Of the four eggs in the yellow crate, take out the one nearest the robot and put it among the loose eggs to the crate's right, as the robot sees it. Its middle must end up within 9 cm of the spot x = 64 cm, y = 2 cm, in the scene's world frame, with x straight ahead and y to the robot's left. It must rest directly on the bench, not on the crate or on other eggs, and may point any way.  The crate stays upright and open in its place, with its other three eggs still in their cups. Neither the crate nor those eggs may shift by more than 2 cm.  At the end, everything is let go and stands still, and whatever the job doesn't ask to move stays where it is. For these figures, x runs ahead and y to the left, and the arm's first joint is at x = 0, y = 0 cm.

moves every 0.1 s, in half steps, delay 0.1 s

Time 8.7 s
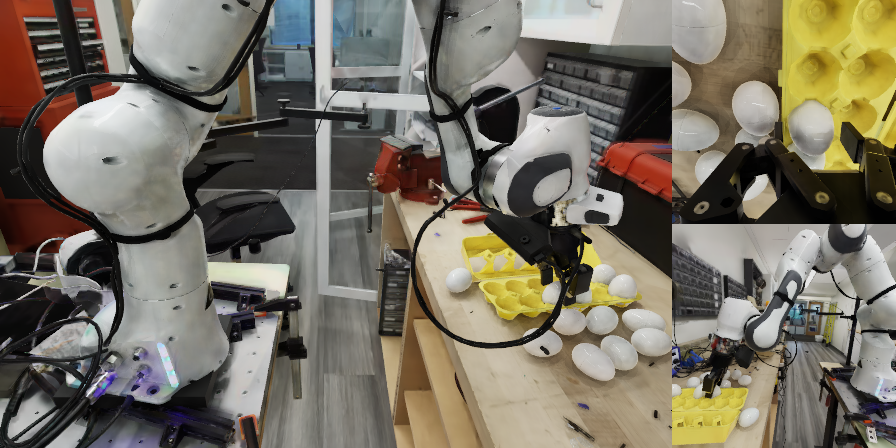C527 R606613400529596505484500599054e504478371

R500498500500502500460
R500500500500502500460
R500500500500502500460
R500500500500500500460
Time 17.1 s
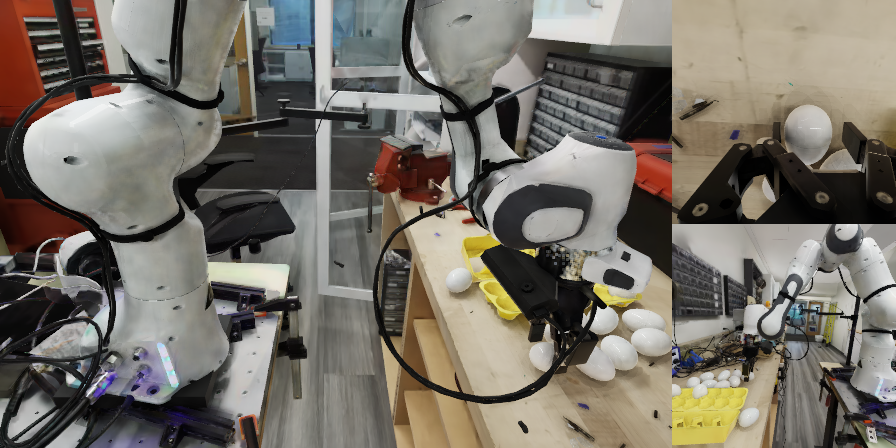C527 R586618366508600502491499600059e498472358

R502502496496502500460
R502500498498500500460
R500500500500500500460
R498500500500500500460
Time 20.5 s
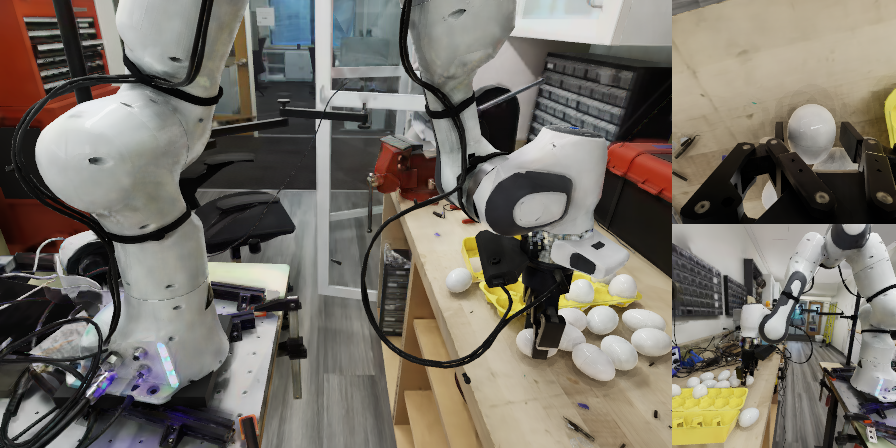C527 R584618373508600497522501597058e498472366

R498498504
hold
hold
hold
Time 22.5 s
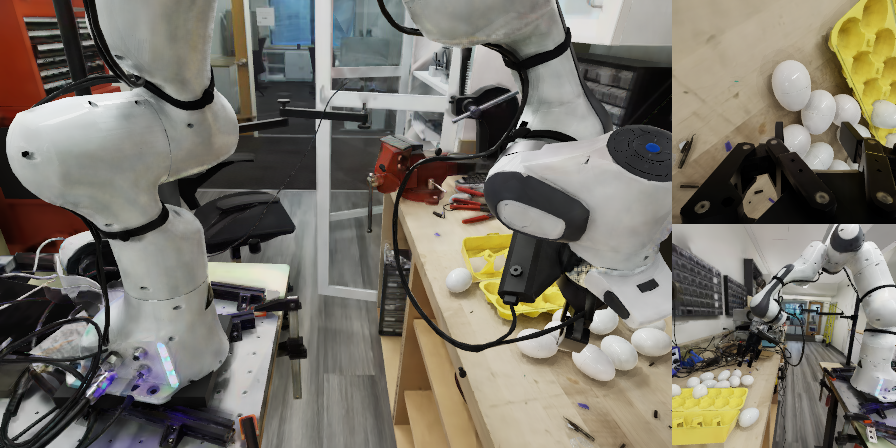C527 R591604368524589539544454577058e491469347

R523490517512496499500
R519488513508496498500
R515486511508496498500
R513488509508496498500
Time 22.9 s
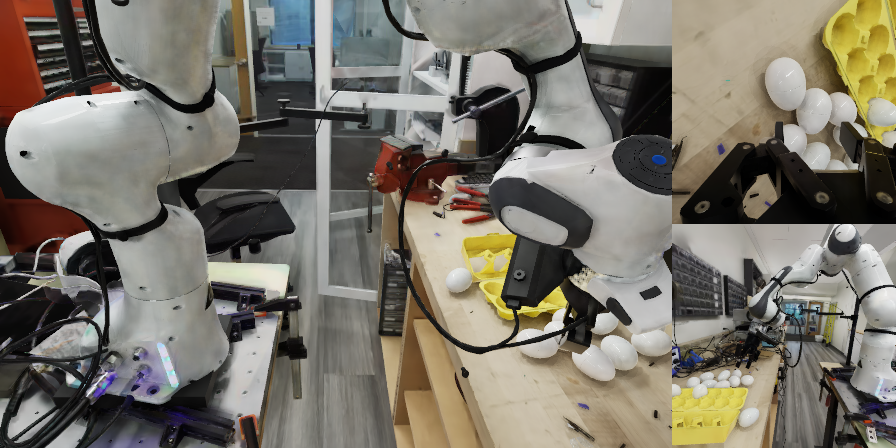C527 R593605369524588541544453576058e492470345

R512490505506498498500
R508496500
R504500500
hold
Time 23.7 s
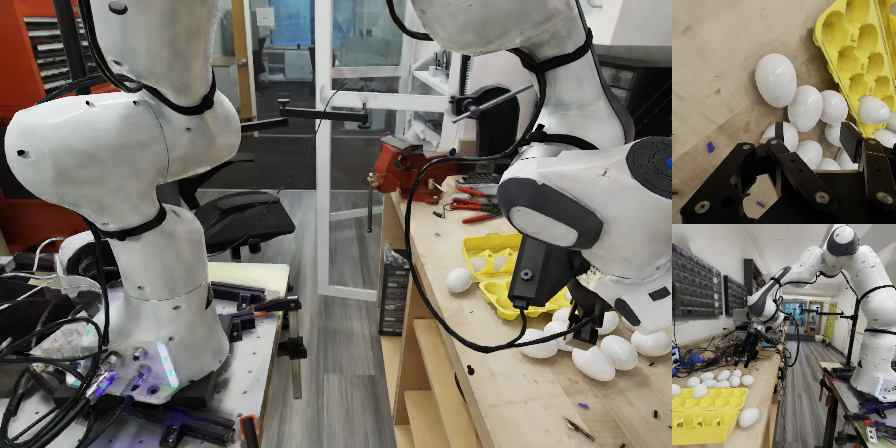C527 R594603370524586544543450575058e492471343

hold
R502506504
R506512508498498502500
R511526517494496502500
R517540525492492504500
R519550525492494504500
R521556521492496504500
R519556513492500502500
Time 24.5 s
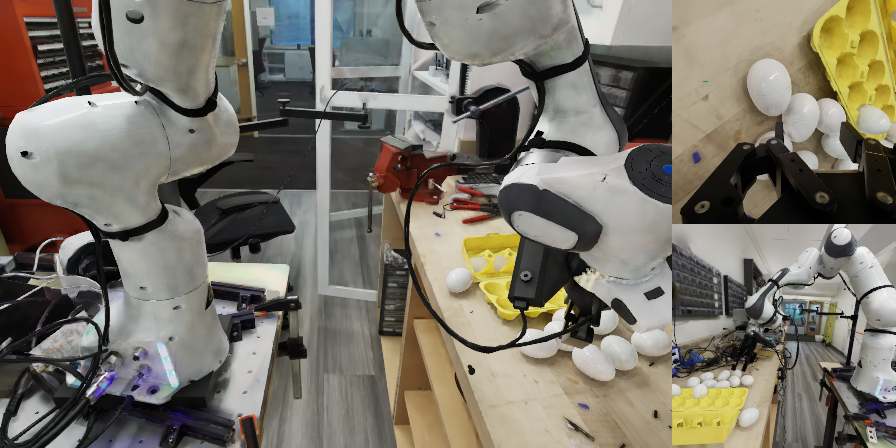C527 R595608375522587545540450577058e496474344

R519554509492502502500
R518548505492502502500
R516542503494502502500
R514534501494502502500
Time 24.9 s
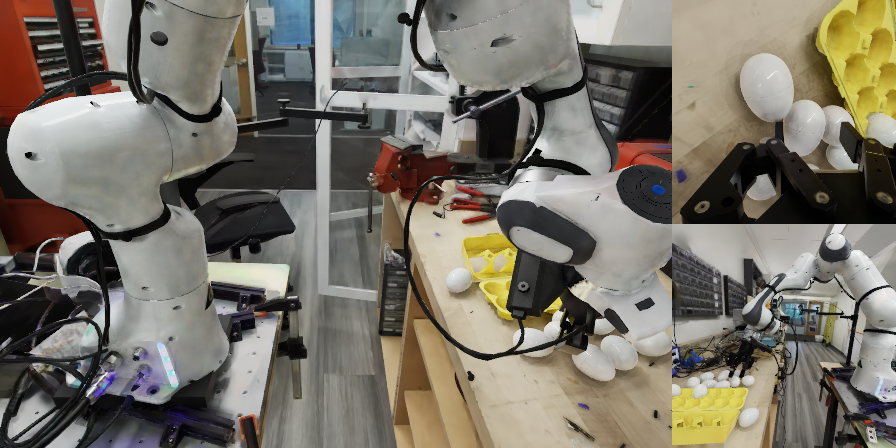C527 R597614377521587545540451577058e500478343

R512530499492502502500
R510524497492502502500
R510520497492502500500
R508516496492502500500
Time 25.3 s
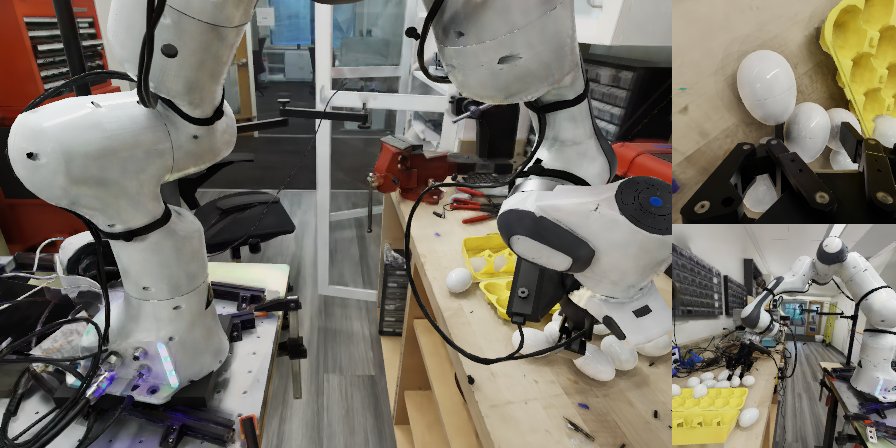C527 R598616378521587545540450577058e501480343

R506514494492502502500
R506512494492502502500
R506510494492502502500
R504510492492502502460
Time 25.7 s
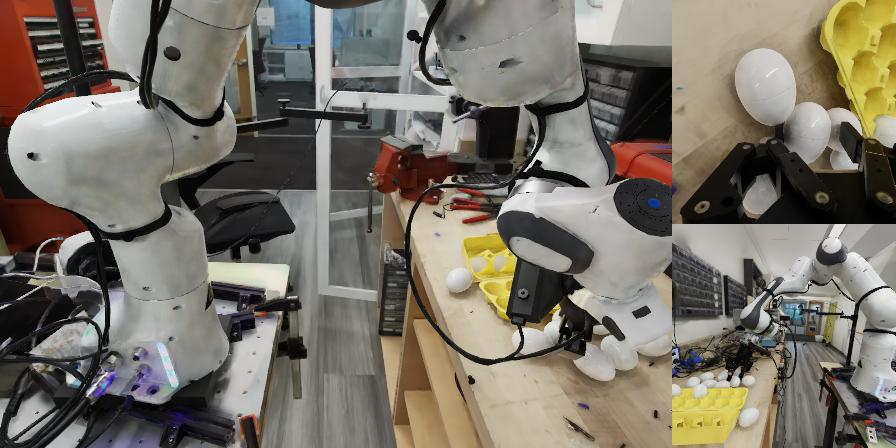C527 R598616378521587544540451577058e502480343

R502510494494502502460
R502508498496502500460
R500506498498500500460
R498506498500500500460
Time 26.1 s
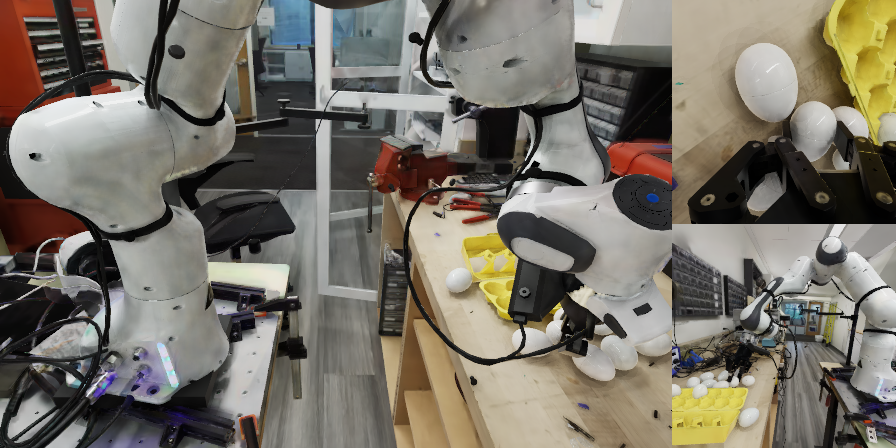C527 R599617378522588542541453578045e502480344

R496506498500500500460
R496506498
R496506498
R496506498
R496506498
R496506498
R496506498
R496506498
R496506498
R496506498
R496506498
R496506498
R496506498
R496506498
R496506498
R496506498
R496506498
R496506498
R496500498
R496496498
R496482498
R496466498
R492446492498500502490
R491424485
R474414460494496506490
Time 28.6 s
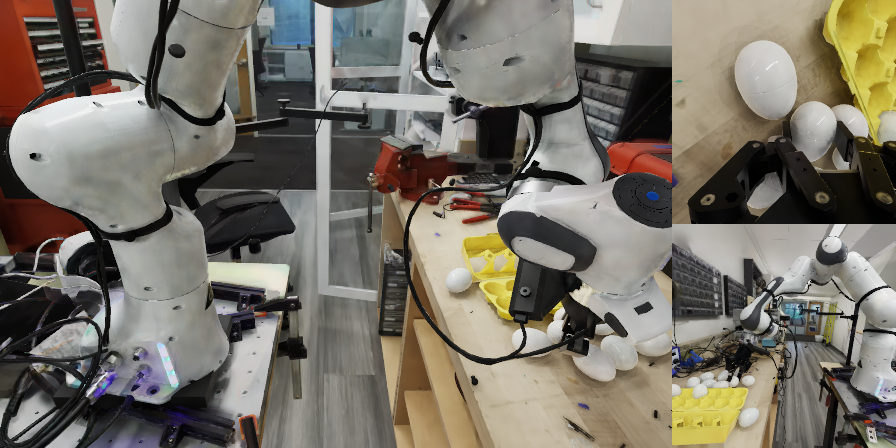C527 R600616377522588541541453578045e501479345

R458414439490492507490
R443438422485492509490
R435462416485492509490
R438492432487492509490
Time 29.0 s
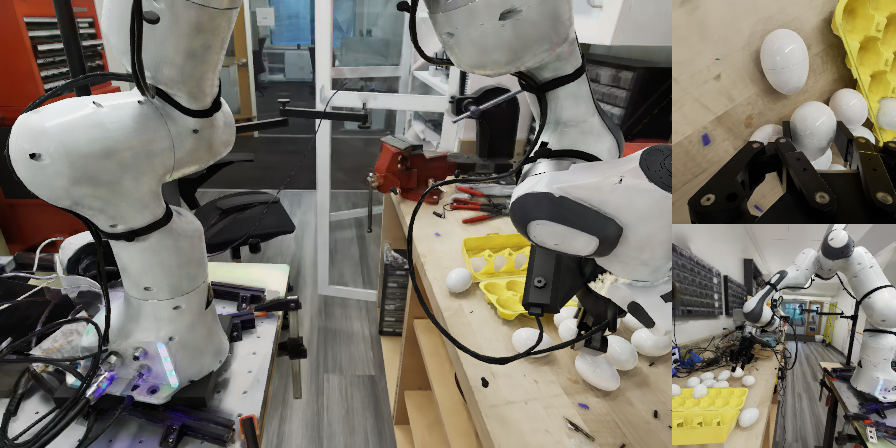C527 R597609368520591537540458582045e497475346

R445510449491492509490
R460518472496494506490
R471518486498494504490
R484512497
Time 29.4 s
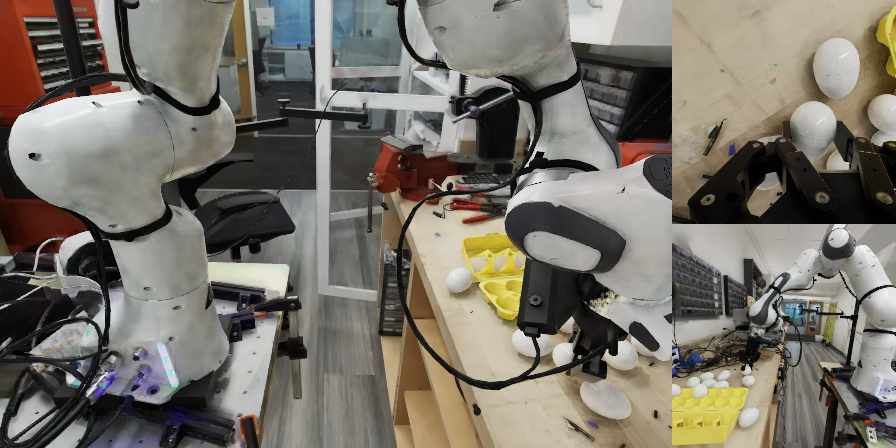C527 R591613359515593532540464584045e496473345

R492506502
R498496502
R500490502
R502484502
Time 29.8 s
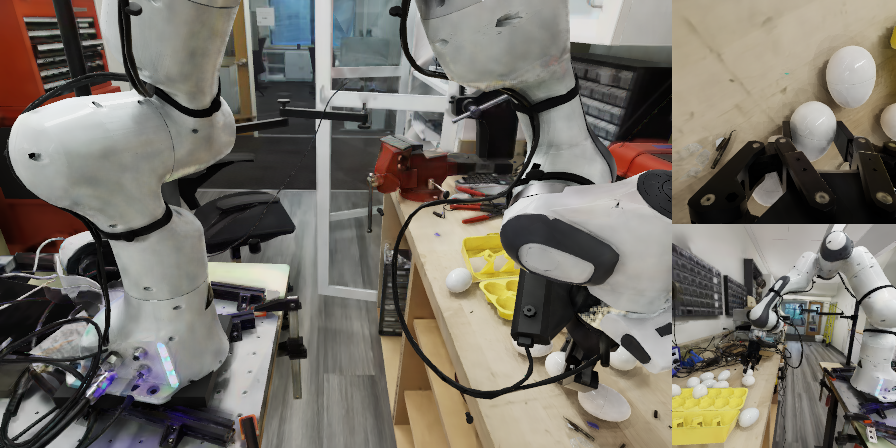C527 R589617359514594532541465584045e497475344

R502482502
R502482502
R502482502
R502482502
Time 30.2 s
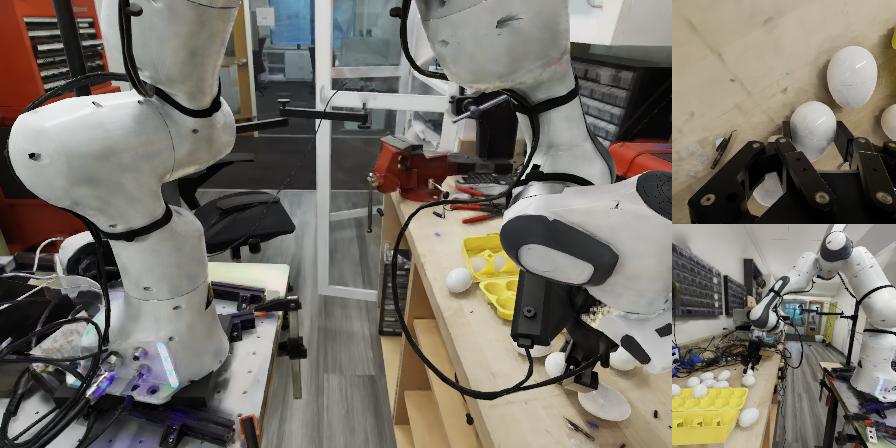C527 R589617359514594532540465585045e497475344

R500484502
R500484502
R498490504
R494494504
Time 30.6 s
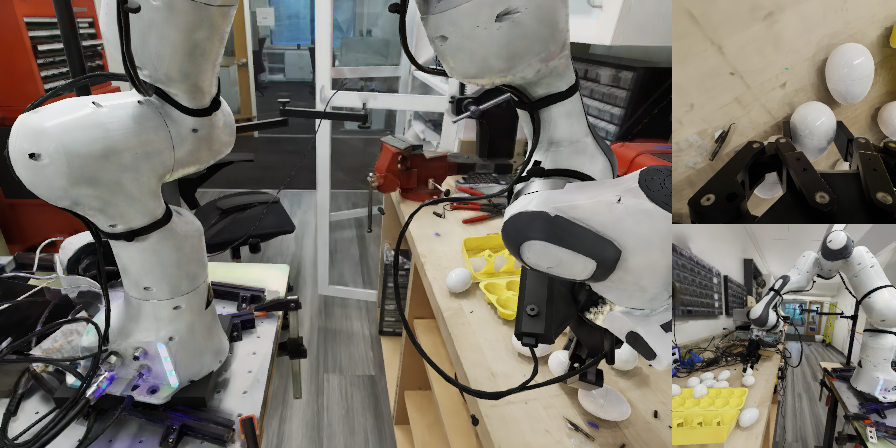C527 R590615358515594531538465586045e497474345

R492498504
R492500504
R492500502
R494500502
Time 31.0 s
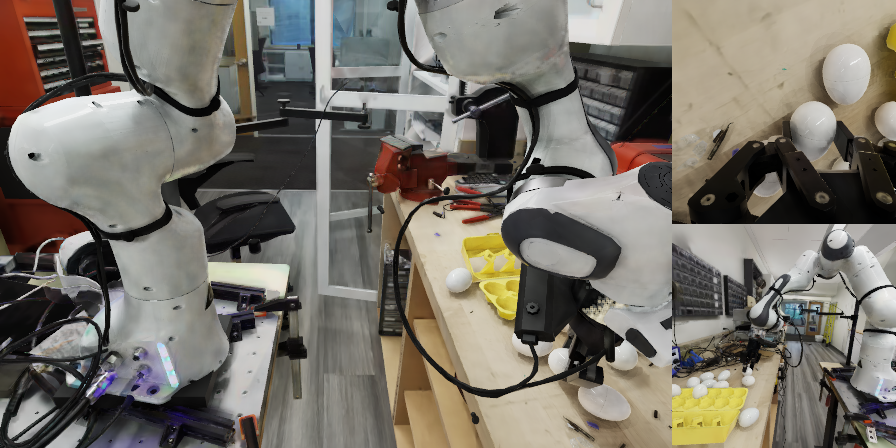C527 R590615359515594532538465586045e496474345

hold
hold
hold
hold
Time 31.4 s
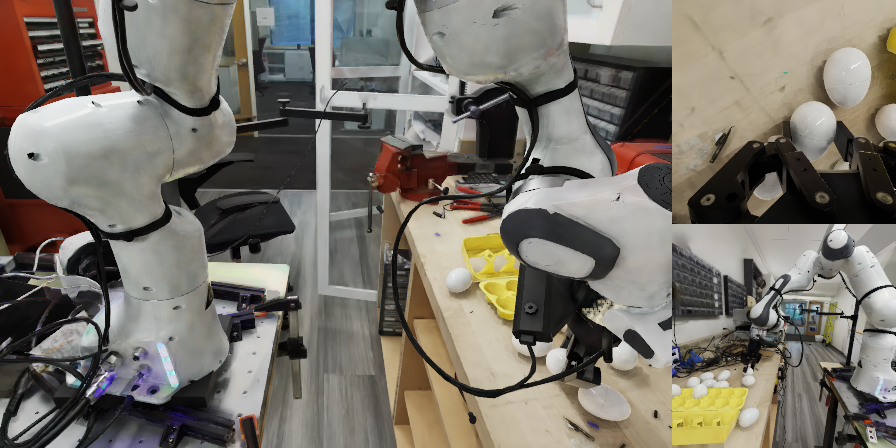C527 R589615359514594532538465585045e496474345

hold
hold
hold
R502496500
R502490500
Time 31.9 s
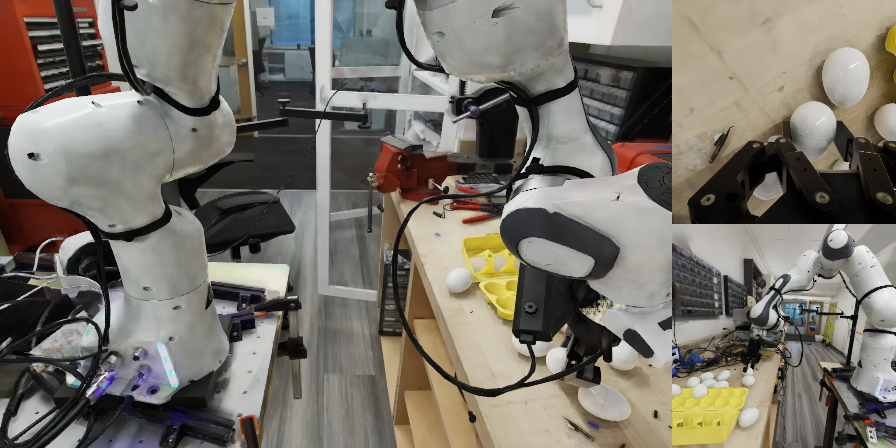C527 R589614359514594532538465585045e496473345

R504476502
R506462504
R511444511502498500490
R519432517504494498490
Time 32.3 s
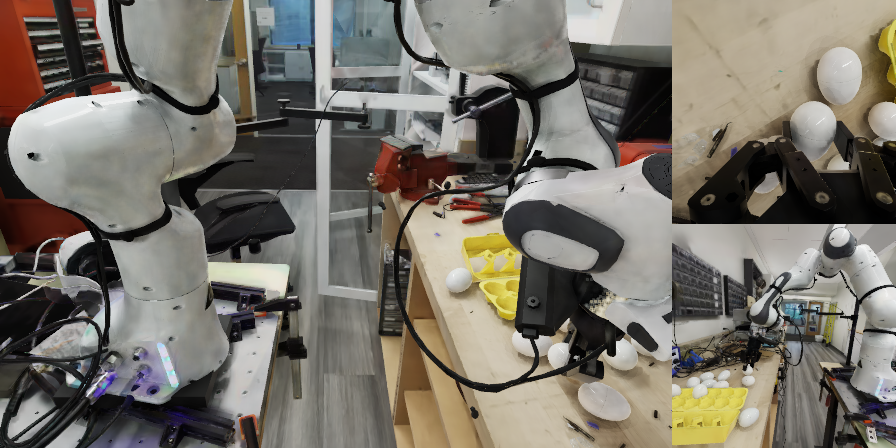C527 R590610360514593533537464586045e494472346

R532430530508488498490
R544432539510484497490
R549460551512480497490
R550486561514478495490
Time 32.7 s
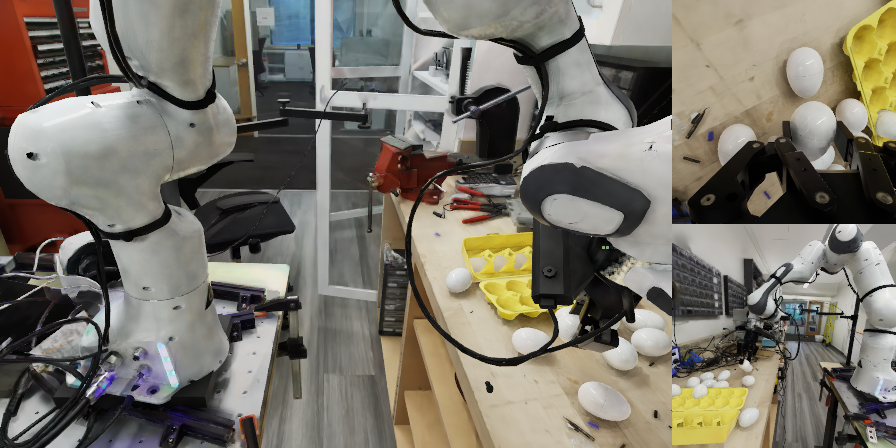C527 R592601365513592537532461587045e492469348

R540520561514478495490
R535548554512480497490
R528566540510486497490
R524572530510490499490
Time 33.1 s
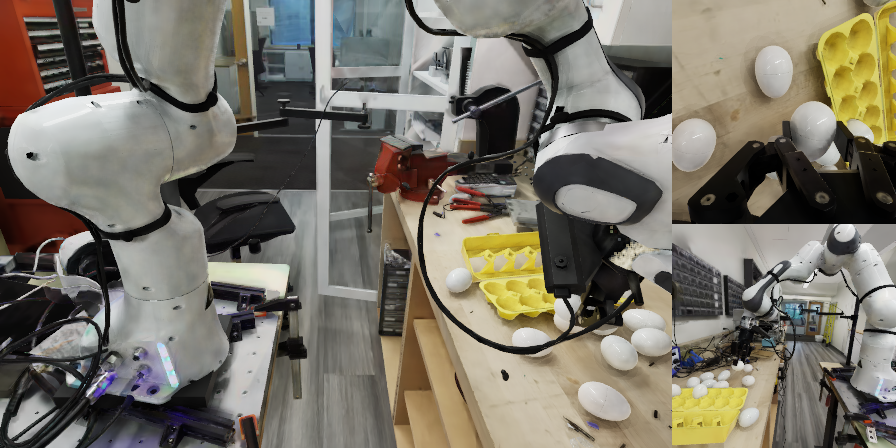C527 R595600373510590543521456587045e494471347

R525568520506494498490
R527562512
R530552508
R530546506
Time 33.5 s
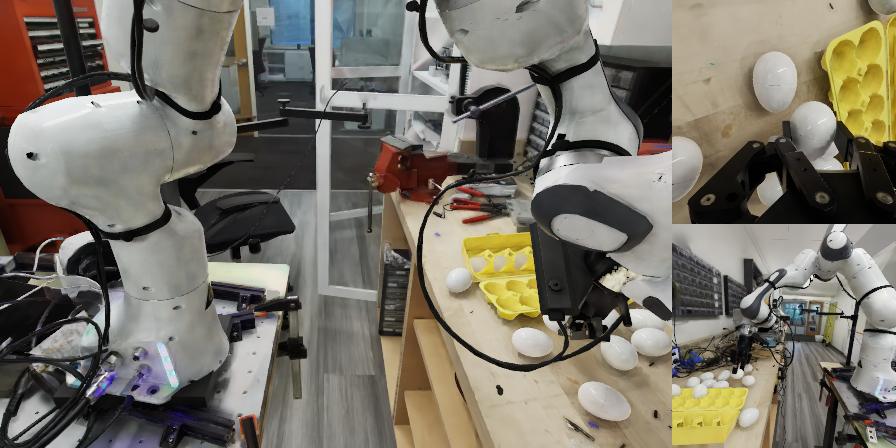C527 R594609377507588547518453586045e499476344

R528538504
R526532502
R526526500
R524522497
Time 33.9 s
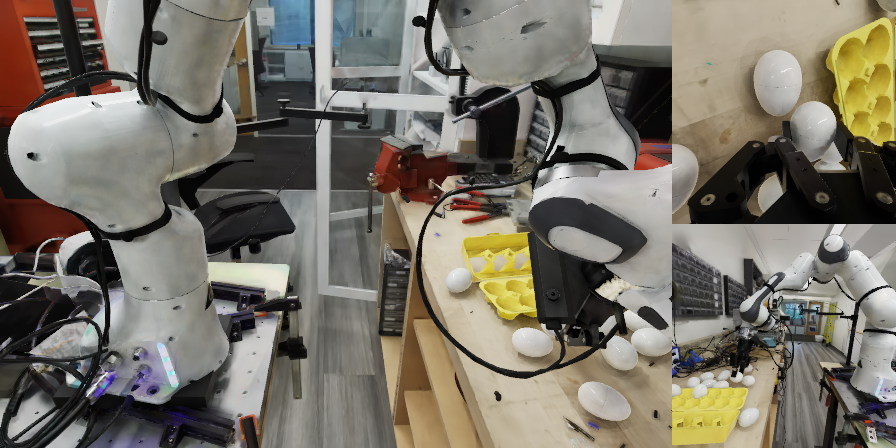C527 R595611377507588547518452586045e500478343

R524520497
R524520497
R524520497
R520518497
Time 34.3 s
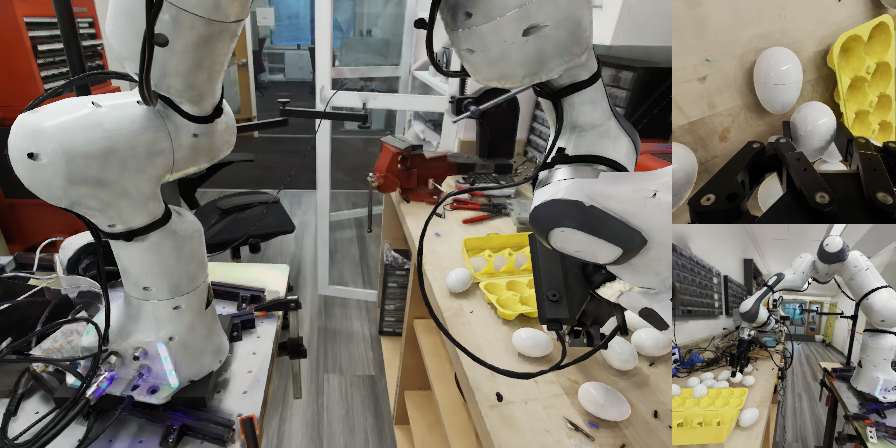C527 R596612377508588547518452586045e501479343

R512516497
R506510494
R502504494
R498500496
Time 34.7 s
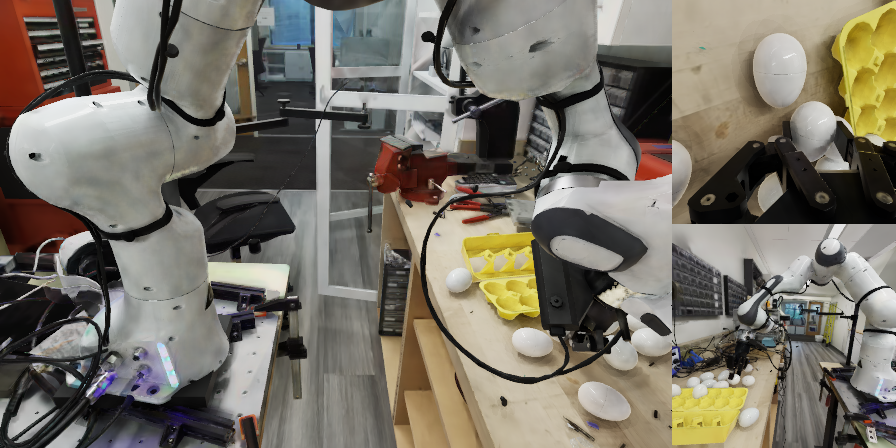C527 R598614377509588547517453586045e503481343

R498496498
R496496500
R496496500
R496496500
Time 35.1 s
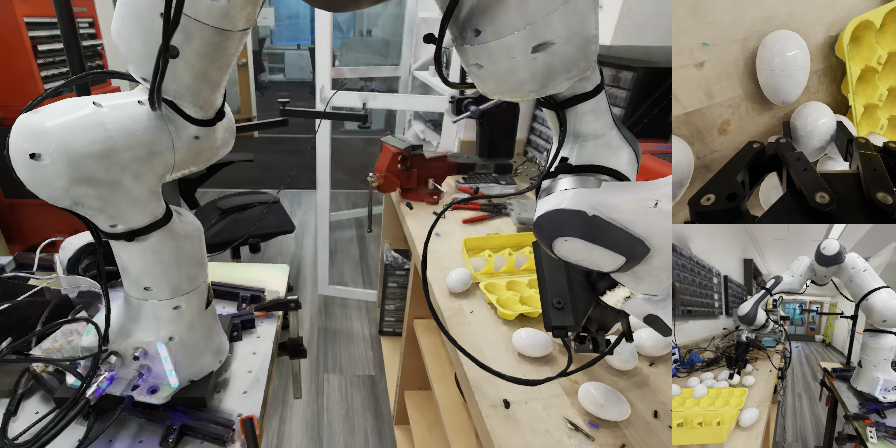C527 R598614377509588546517453587045e503481343

R496496500
R496496500
R496496500
R496496500
R496500502
R494506502
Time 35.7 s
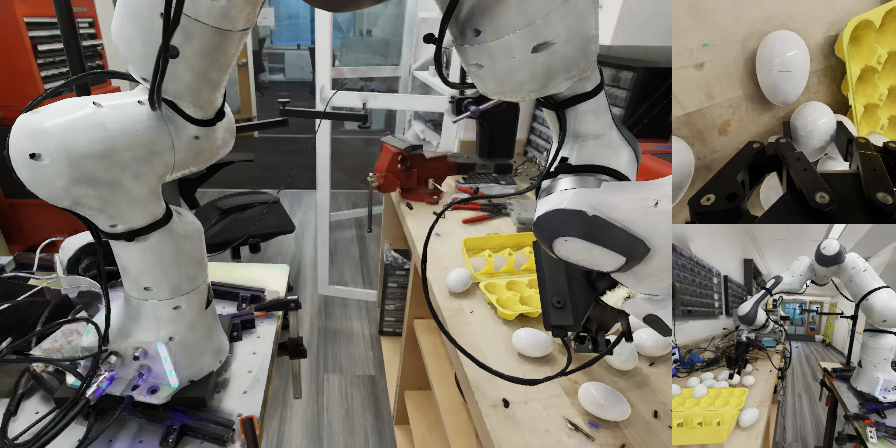C527 R598614377509588546517453587045e503481343

R494512502
R494518502
R494520502
R496520502
R498518500
R500516500
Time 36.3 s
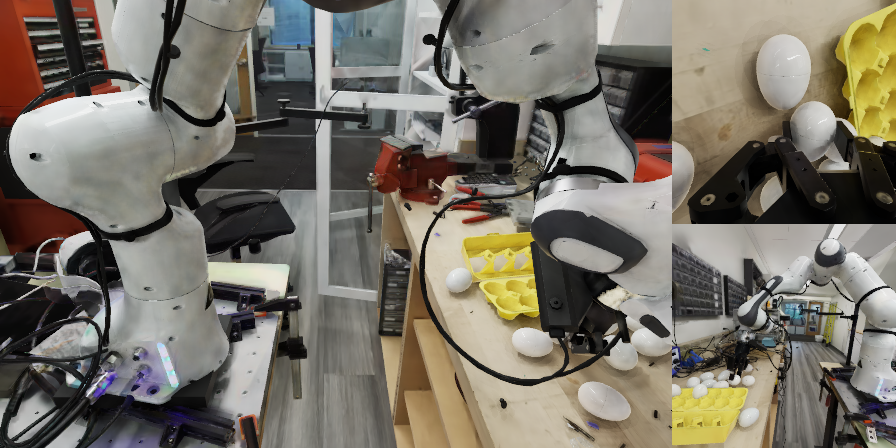C527 R598615377508588546518453587045e503481343

R500514500
R500514500
R500514500500500498514
R500512500500500498509
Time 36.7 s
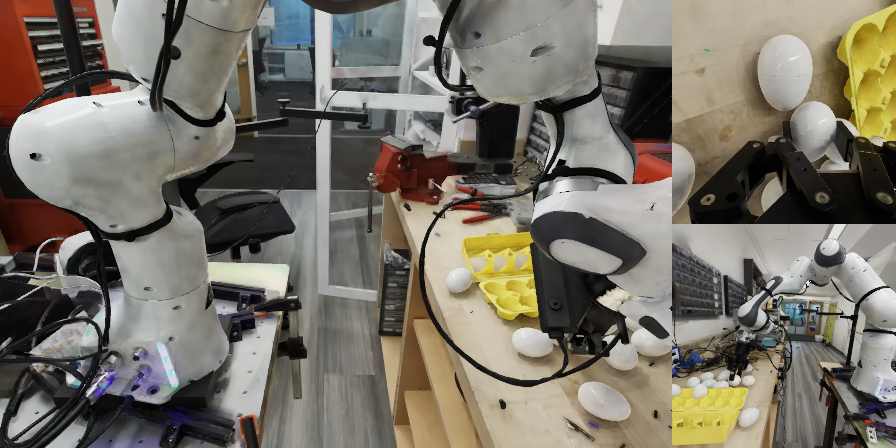C527 R598616377508589546518453587045e503482343

R500508502500500498509
hold
hold
hold
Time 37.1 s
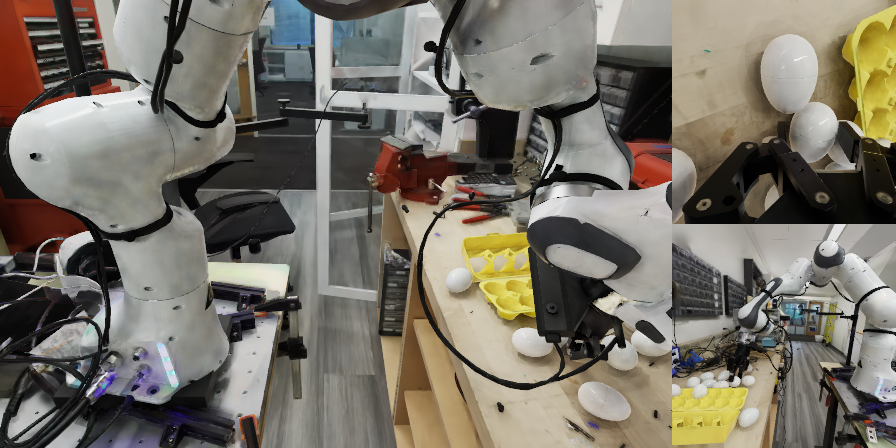C527 R598617377509589546518454587054e504482343

hold
hold
hold
hold
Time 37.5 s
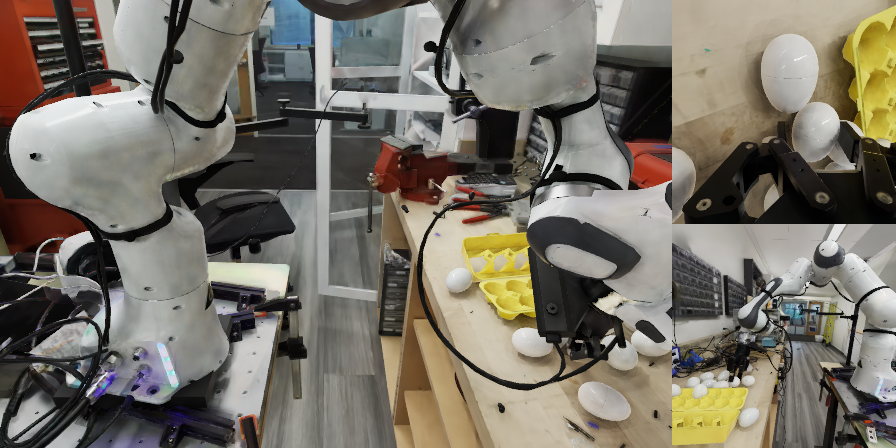C527 R598617377509589545518454587054e504482343

hold
R500494498
R498490496
R497478488
R495464482
R494444472
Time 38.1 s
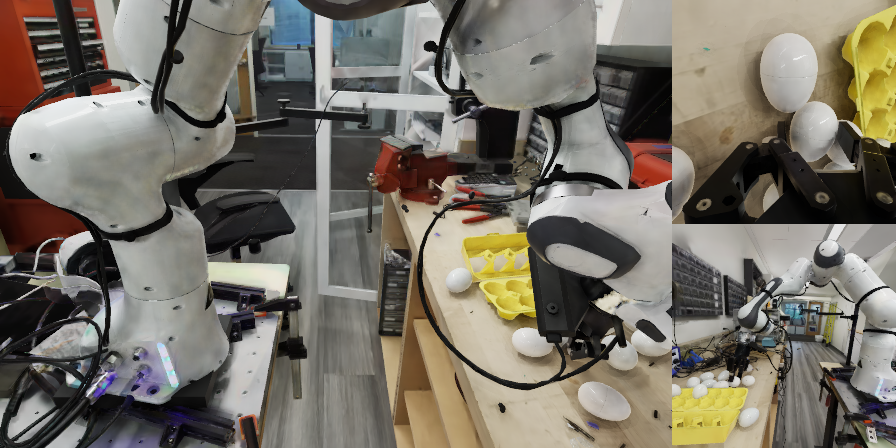C527 R598617377509589545517454587054e503482343

R488428465
R479414453492508506500
R471406442482516507500
R462416428463530512500
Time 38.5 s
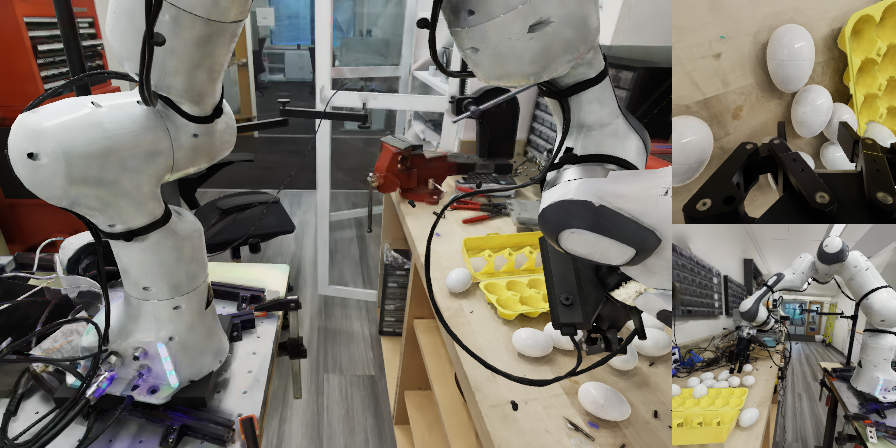C527 R599607371512590543519456588054e499476345

R453428413447540517500
R451450409441544518500
R457466413441546514500
R467484424451540511500
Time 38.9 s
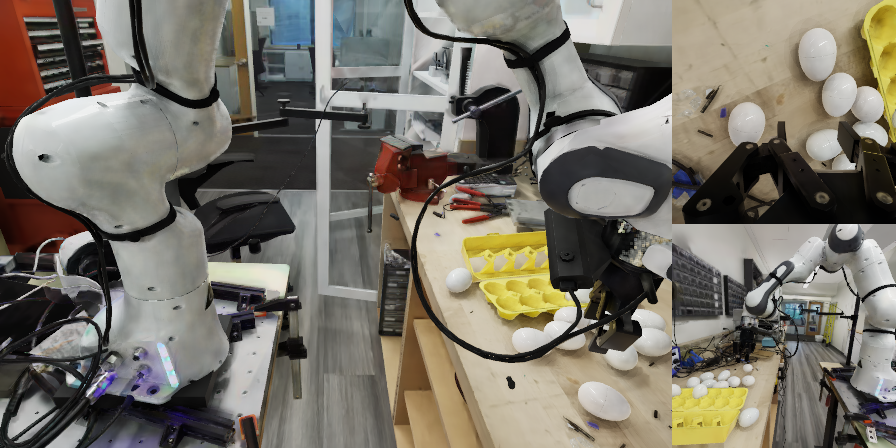C527 R595600357510598515538483591054e493469353

R474498430461534508500
R483504445476524505500
R489506457484518503500
R494502472490512501500
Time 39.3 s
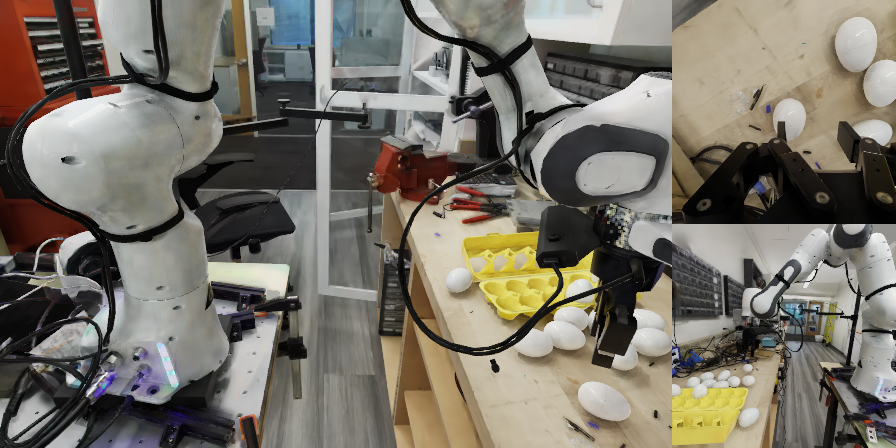C527 R592600350507600499548497588054e491467358

R497500482494508500500
R499498490496506500500
R498498492496506500500
R498498492496506500500
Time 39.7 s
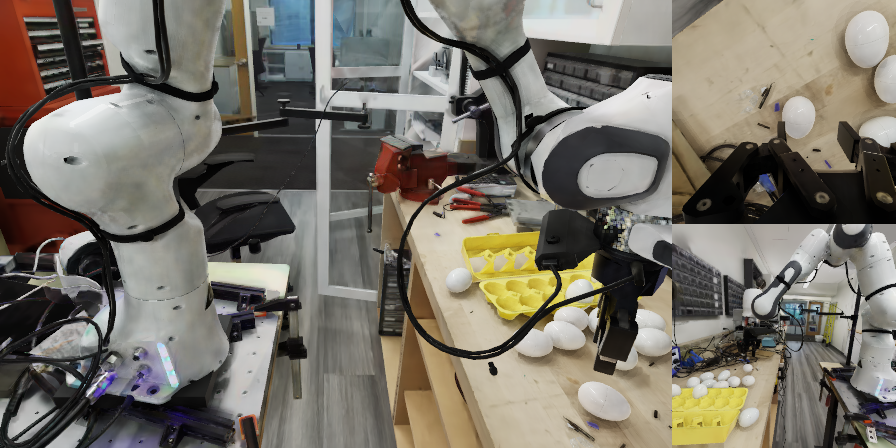C527 R591600348507600497550499587054e491467358

R496498492496506500500
R498498494
R498498498
hold
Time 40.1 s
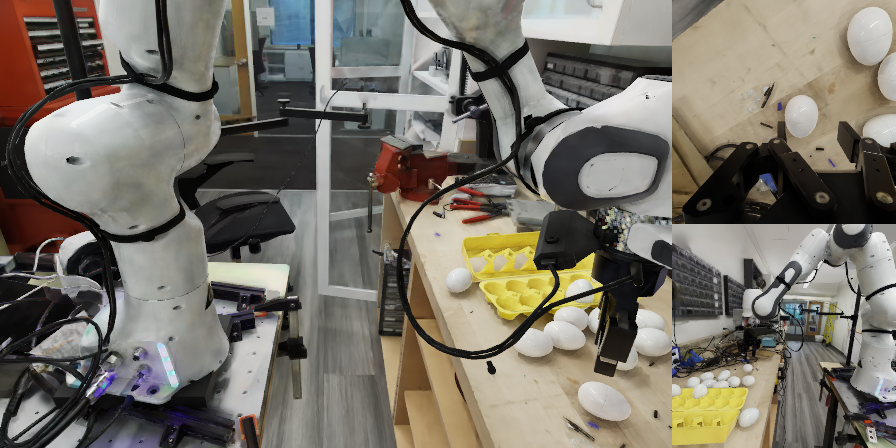C527 R591600347507600495552500585054e491467359

hold
hold
R498496498
hold
hold
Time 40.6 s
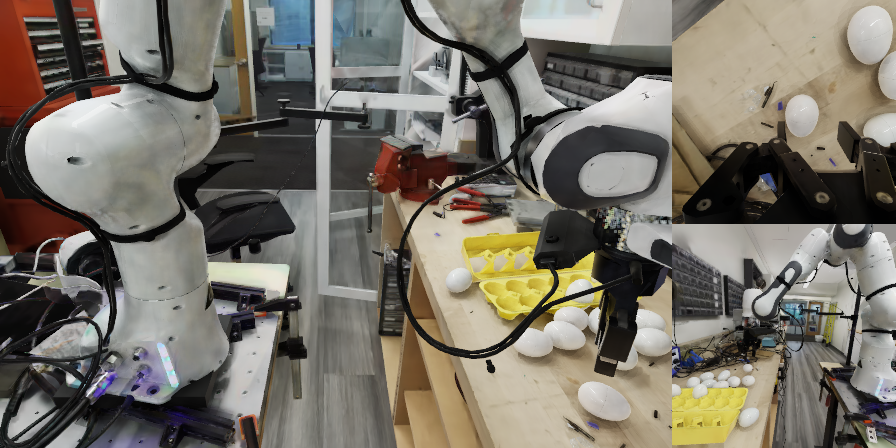C527 R591600347507600495552500585054e491467359

hold
hold
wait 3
R504510498502500502507
R506520494504500504507
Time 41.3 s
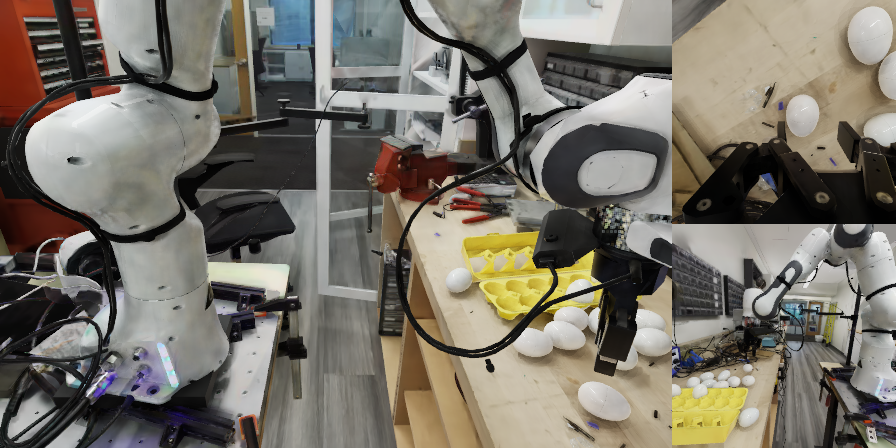C527 R591600347507600495553500585055e491467359

R513540491507502510505
R519562487511502517500
R523572489511502515500
R529578492511502511500
